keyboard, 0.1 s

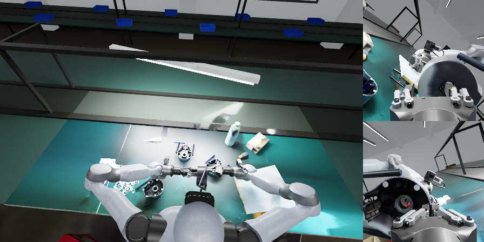R 179 1002 479, -100 1 7, 7 30 95, 5. L 150 1009 456, 100 0 -7, -5 -71 -70, 60. Camera 1240, 2 74 67, 100 -3 0

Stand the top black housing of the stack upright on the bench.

R> d10 f1 s2 q1 l1 x5 L> a13 r1
